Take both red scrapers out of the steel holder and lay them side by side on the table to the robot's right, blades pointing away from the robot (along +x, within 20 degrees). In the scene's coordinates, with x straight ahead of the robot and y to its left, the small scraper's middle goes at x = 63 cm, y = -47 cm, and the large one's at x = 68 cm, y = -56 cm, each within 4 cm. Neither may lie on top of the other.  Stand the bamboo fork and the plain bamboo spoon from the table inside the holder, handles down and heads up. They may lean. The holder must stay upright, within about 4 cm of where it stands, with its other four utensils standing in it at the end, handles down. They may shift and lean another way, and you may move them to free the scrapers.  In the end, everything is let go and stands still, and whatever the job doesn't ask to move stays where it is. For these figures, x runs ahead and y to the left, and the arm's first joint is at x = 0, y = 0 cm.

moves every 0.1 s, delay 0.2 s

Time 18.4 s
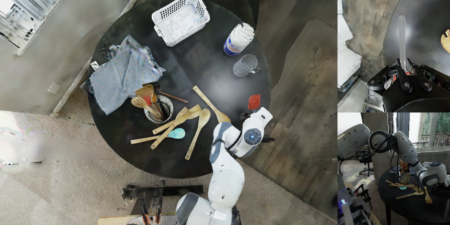C586 R615827271533588534406533505023e533712173

R518535522512497500490
R518531519511497500490
R517527516511498500490
R516524513510498500490
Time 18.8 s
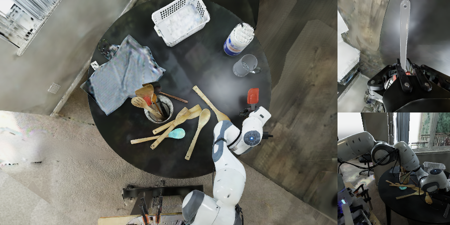C586 R617835278531584544406533504022e538724172

R515520511509499500490
R513516507506500500490
R513514506506500500490
R512513505506500500490
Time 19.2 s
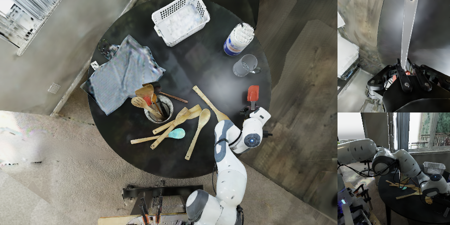C586 R619840281530581551406533504022e541734170

R512514505506499500490
R513515503506500500490
R513515501505500500490
R512512499504501500490
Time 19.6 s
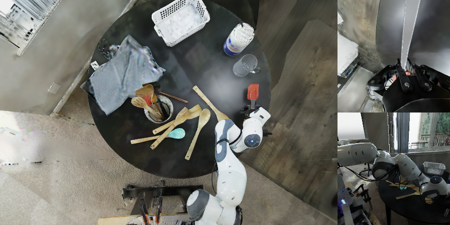C586 R619842284529579554405532504022e542739169

R511510498503501500490
R511508498502501500514
R510507497502501500513
R509507497502501500513
